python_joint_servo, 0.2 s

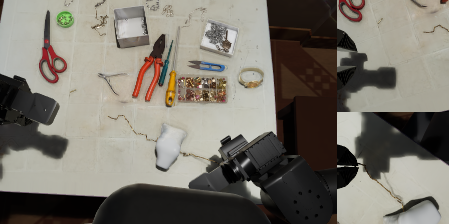R joints -58 -55 105 -154 55 63 94, 213 -140 77, 5 -1 -100, 80 60 3, 1. L joints -106 93 -119 -139 -9 29 -78, 296 341 127, -1 1 -100, -95 31 1, 24. Camera 144 7 863, 22 1 -97, 5 -100 0
right.servo_j([-1.015, -0.966, 1.826, -2.683, 0.962, 1.107, 1.649])
right.gripper.move(0.001)
left.servo_j([-1.851, 1.621, -2.085, -2.433, -0.163, 0.511, -1.359])
left.gripper.move(0.024)

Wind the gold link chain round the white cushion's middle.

right.servo_j([-1.101, -0.956, 1.781, -2.717, 0.888, 0.959, 1.668])
right.gripper.move(0.000)
